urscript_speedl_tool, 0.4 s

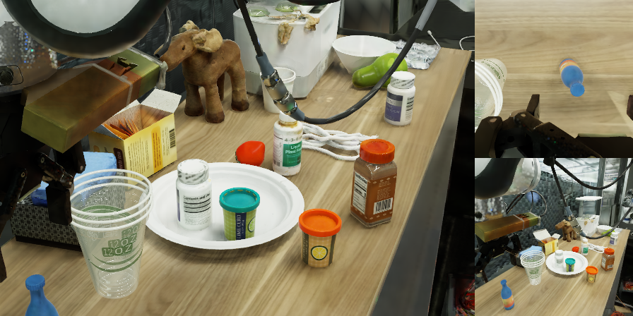R -183 362 507, 0 100 0, -39 0 -92, 84. Camera 504, 0 47 88, 100 0 0

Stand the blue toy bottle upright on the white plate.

speedl(in_tool([0.000, -0.001, 0.078, 0.00, 0.00, 0.00]), a=5)
rq_move(0)
